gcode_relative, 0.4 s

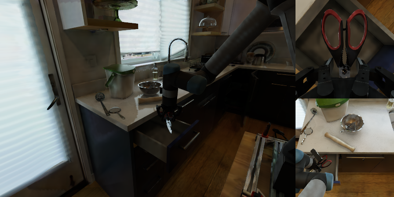R 541 78 2, 10 -12 -99, -74 -67 0, 45. Camera 156 657 393, 63 -68 -36, -74 -67 -2

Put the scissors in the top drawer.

G91 G1 X-0.1 Y-0.5 Z-66.8 A0.0 B0.0 C0.0 S5.0
